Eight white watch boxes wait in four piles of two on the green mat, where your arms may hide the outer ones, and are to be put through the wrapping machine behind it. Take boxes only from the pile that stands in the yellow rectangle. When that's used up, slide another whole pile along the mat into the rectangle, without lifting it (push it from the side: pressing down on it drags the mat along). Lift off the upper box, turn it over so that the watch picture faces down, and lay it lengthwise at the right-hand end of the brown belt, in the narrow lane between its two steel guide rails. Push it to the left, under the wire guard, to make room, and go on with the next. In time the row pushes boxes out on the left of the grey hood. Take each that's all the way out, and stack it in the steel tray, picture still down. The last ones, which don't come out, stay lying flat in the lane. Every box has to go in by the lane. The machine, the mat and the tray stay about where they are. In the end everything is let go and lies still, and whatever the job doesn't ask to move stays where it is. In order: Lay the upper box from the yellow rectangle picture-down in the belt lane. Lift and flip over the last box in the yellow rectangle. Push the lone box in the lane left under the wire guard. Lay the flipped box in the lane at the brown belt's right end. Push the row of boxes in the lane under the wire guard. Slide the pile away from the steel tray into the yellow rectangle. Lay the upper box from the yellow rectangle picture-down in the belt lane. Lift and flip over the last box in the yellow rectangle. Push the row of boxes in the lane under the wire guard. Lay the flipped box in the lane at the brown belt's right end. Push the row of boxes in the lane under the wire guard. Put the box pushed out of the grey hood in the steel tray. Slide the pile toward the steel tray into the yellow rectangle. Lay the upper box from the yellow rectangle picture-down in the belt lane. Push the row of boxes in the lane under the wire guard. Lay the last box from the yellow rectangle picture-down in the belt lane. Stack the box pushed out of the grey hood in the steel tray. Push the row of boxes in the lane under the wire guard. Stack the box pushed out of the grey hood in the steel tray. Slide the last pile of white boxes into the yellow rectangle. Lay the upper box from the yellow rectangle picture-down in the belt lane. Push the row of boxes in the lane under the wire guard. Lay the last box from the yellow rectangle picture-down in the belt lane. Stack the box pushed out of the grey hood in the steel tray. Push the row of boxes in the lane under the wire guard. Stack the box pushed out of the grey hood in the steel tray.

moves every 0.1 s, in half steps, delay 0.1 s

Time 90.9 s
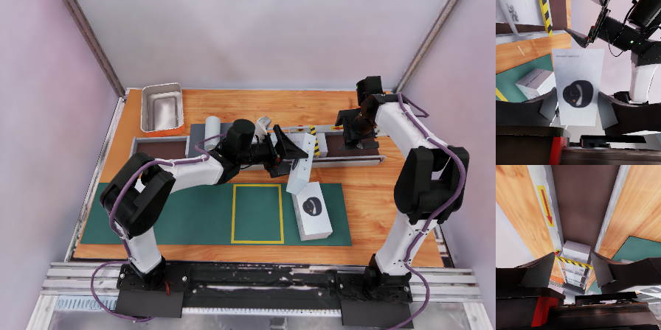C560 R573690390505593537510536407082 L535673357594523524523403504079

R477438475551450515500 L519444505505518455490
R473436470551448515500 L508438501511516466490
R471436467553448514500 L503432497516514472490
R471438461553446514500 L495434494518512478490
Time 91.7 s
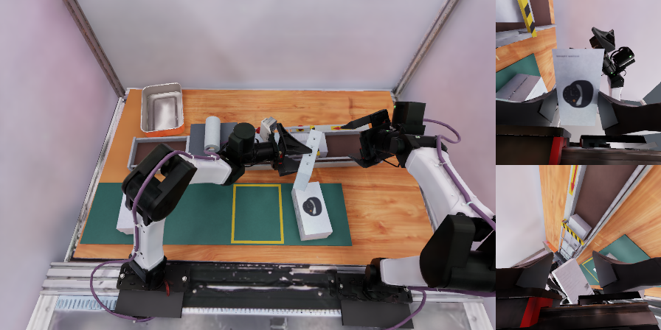C560 R571673375478570568533571437085 L539671359598508518506401508079

R467438447553440514500 L496464495512504490490
R469440445551444513500 L497472497509504492490
R472442443551446513500 L497480497506500495490
R469446455550456514500 L499486498
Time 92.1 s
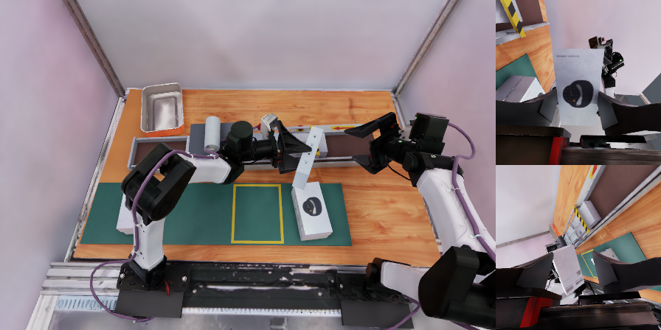C560 R570665367462555575539583459085 L539667358599503515502400503079

R469448468548462515500 L500492500
R454462491542472520500 L498494501
R448474506537480524500 L498496501
R450482512527488524500
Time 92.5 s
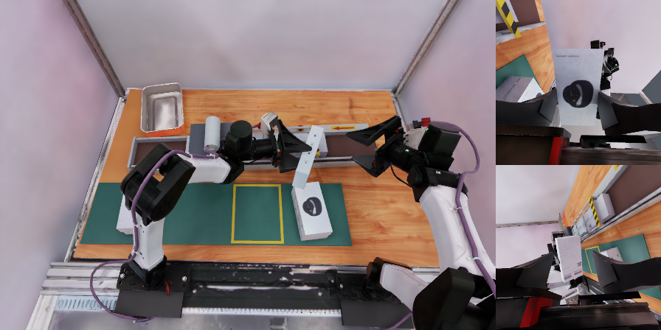C560 R567660362451539578537590478085 L539666358599501515501400502079

R452488508521488519500
R463484505517488515500 L500506503
R471492503514488512500 L501508502
R476500499510490510500 L501508502
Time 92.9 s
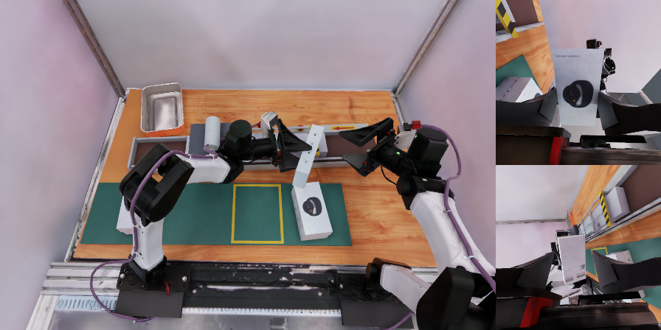C560 R562660363447530579529594483085 L539665358599501515501400501079

R476508496508490507500 L500508500
R476512496505488506500 L500508500
R476512496505490506500 L502508499
R480510498507490505500 L500508497
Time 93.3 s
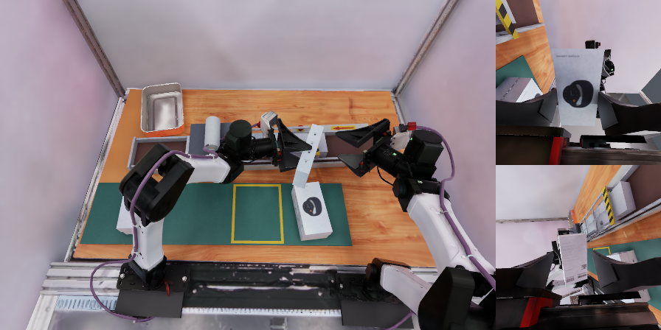C560 R559660363445528578527595484085 L539665358599501515501400501079

R483512498505490503500 L500508497
R489508499507492502500 L500506500
R492508499507492502500 L500506500
R492508499505492503500 L499506498
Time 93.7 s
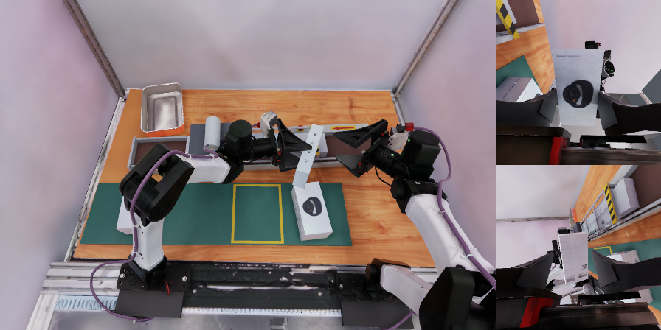C560 R558660363444528578526595485085 L539665358599501516501400502079

R490510498504490502500 L499504498
R492508499504492502500
R492502499504492502500
R492496496506494501500
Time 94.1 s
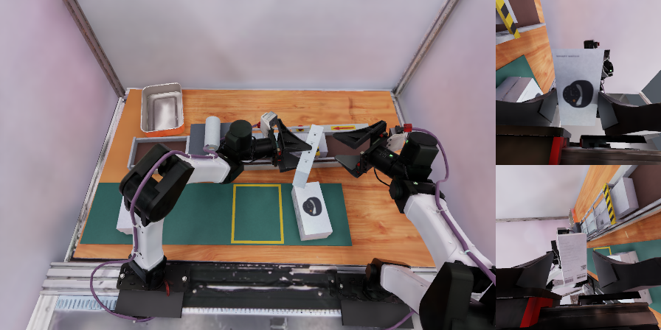C560 R558662363443527578525596485085 L539665358599502516501400502079

R495494497503496500500
R497496497
hold
hold
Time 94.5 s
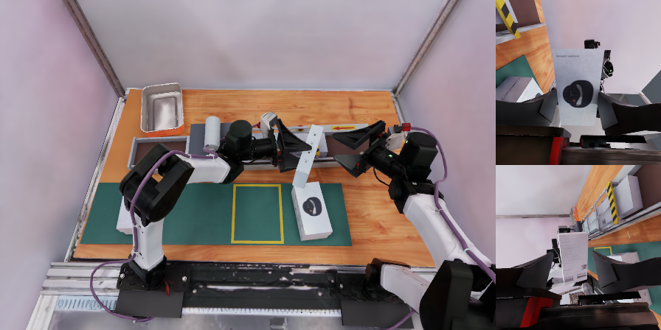C560 R557661363441525577525596488085 L539666358599502516501400502079

hold
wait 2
R482488512501496502500
R463474527504494502500
R450484530501494502500
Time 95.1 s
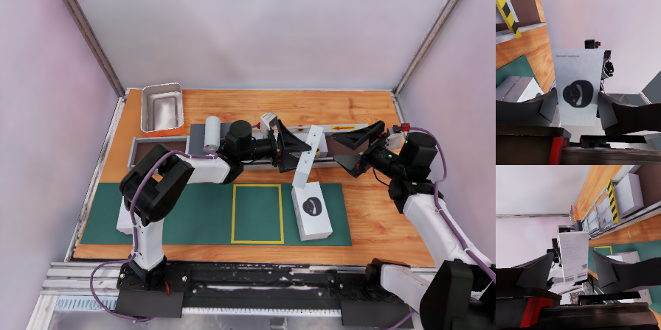C560 R555662363440526576525596487085 L539666358599502516502400502079

R452490533503500503500
R469500528501506502500
R480506526503508500500
R494512521503508500500
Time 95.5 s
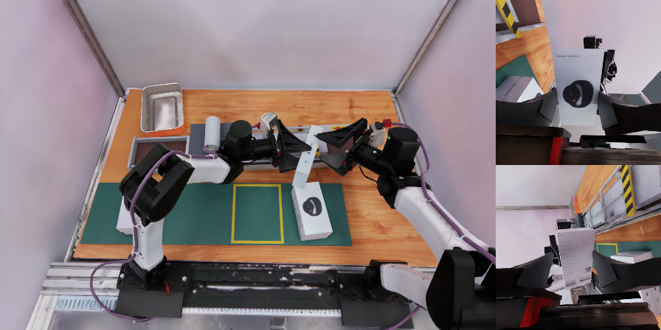C560 R546663364435527571525596487085 L539666358599502516502400502079

R502516519504508499500
R506520513503508500500
R506524511501506502500
R503522510503506507500
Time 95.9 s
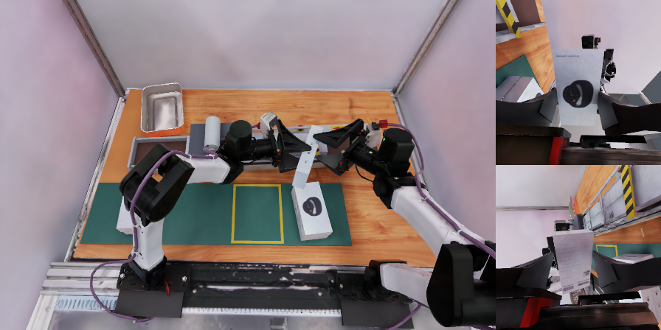C560 R545665365435526571525596487085 L539666358599502516502400502079

R500520510506506511500
R499512511508506517500
R498508514509508521500 L501494502
R497502515509508527500 L501492502
